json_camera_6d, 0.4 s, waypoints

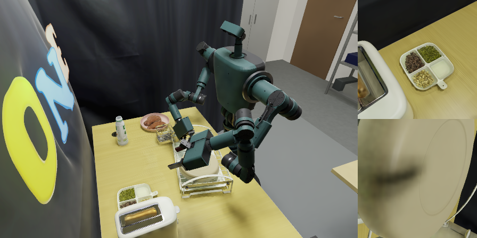R 67 144 1235, 43 88 -19, 34 -35 -87, 85. L -12 143 850, -79 36 49, 25 -54 80, 85. Camera 962, 0 -83 -56
{"right": {"position": [0.067, 0.144, 1.235], "rotation": [0.837, -0.311, 0.451, 0.338, -0.355, -0.872], "gripper": 0.085}, "left": {"position": [-0.012, 0.143, 0.850], "rotation": [-0.556, -0.758, -0.340, 0.253, -0.544, 0.800], "gripper": 0.085}}

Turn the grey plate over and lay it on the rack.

{"right": {"position": [0.061, 0.090, 1.206], "rotation": [0.836, -0.312, 0.452, 0.339, -0.354, -0.872], "gripper": 0.086}, "left": {"position": [-0.012, 0.143, 0.850], "rotation": [-0.556, -0.758, -0.340, 0.253, -0.544, 0.800], "gripper": 0.086}}
